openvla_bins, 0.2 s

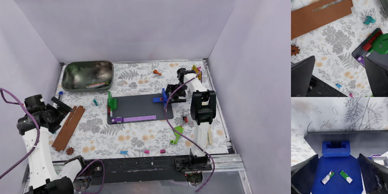R 151 5 1052, -27 52 81, 11 85 -51, 79. L -412 103 795, -19 -2 98, 57 -82 9, 93. Camera 966, 1 -48 -88

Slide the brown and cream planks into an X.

141 121 112 139 128 109 216 124 134 129 128 125 99 255
